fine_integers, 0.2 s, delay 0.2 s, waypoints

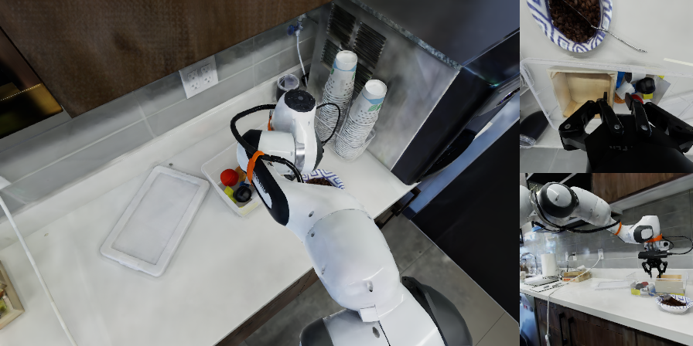R 756 -285 106, 22 4 -97, -13 99 2, 45. Camera 360 50 911, 41 -32 -85, -60 -80 0
75604,-28535,10647,-1825,29124,428,4507

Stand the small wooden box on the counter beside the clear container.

76802,-28942,8647,-1687,29105,70,4519
